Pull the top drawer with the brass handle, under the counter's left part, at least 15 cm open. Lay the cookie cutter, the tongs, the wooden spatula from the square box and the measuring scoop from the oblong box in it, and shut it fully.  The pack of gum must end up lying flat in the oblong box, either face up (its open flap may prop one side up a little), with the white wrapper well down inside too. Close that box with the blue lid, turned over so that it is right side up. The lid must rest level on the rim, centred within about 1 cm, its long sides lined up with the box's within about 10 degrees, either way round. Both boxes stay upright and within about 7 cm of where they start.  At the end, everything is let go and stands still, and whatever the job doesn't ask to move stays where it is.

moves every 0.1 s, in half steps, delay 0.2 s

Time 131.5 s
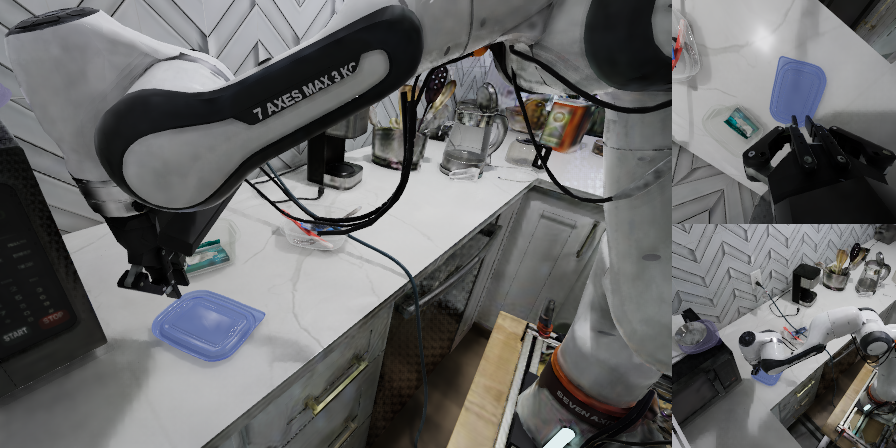C531 R445592340504598520480520404021e560501339

R487512463504524498500
R483514485502514498500
R484514497500506498500
R486512501
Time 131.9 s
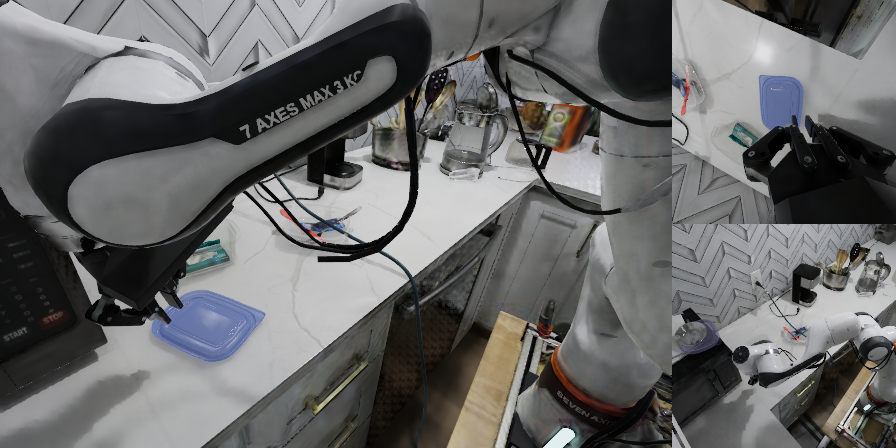C531 R447591330509597524464526411021e558502335

R486510497
R488510495
R488510493
R492508495
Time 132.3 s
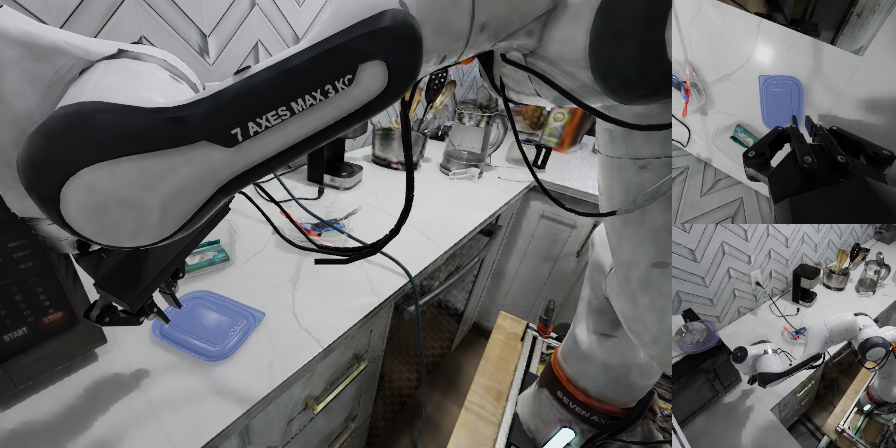C531 R446591330510596525462527411021e556503335

R494504498
hold
hold
R502496500
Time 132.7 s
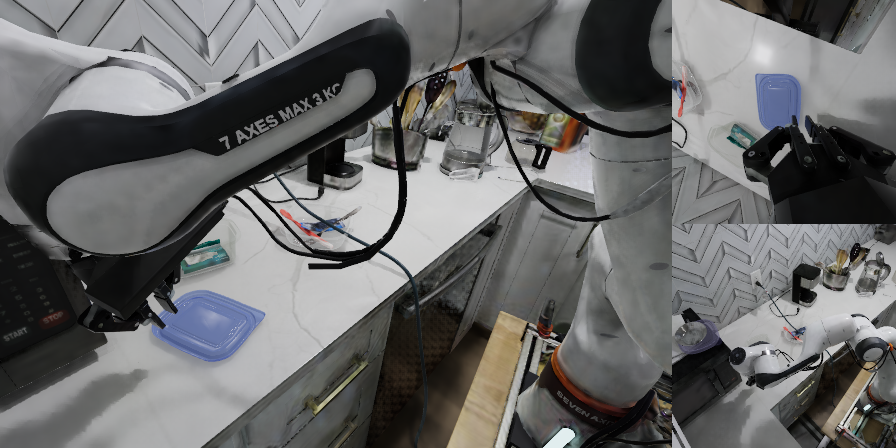C531 R445593329511596524462526411021e555505335

R504498500
hold
R504498500
R504498500
R504498500
R504498500
R504498500
R502524500
R502548498
R500576496
R492600493
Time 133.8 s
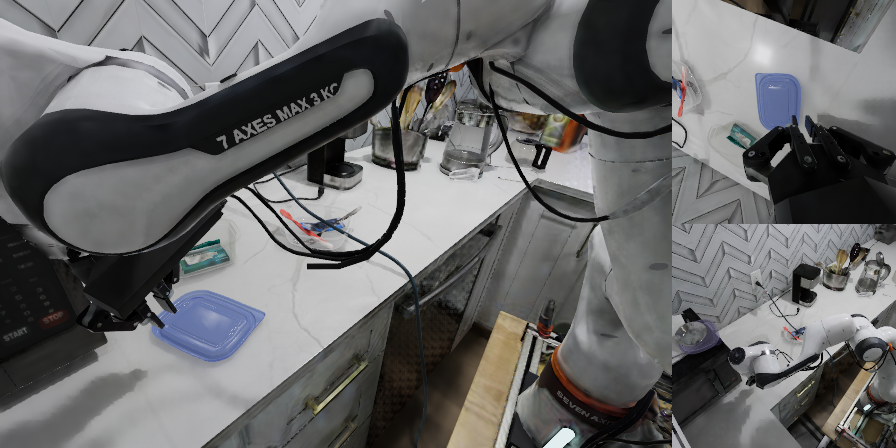C531 R445593329511596524462527411021e554505335

R488598495
R488586499498502506500
R490564501498502506500
R490548503498502506500
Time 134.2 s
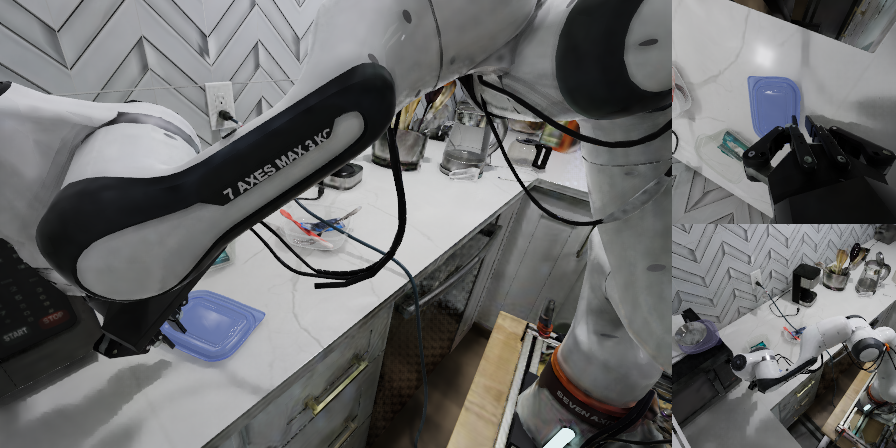C531 R447605329513596525463528412021e552507336

R490536503498500506500
R490532503498500506500
R490526501498500506500
R488520499497500508500
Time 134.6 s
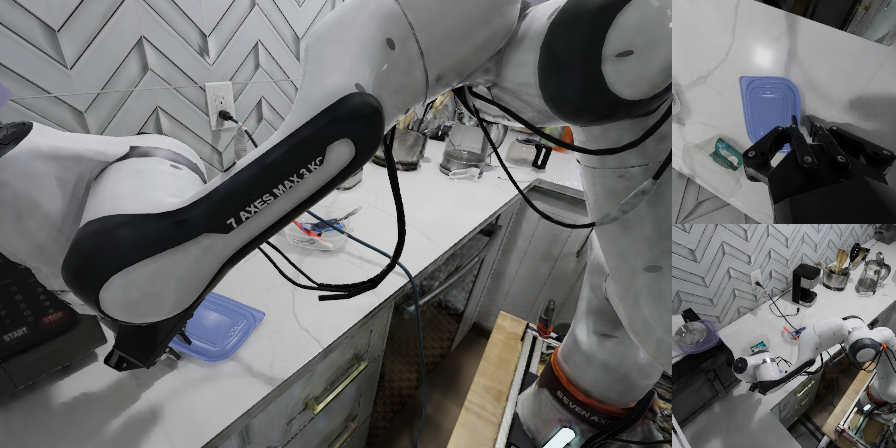C531 R447611330513596525462528412021e551509337

R488516497497500508500
R488516497498500506500
R490516497498500506492
R490516497498500506492
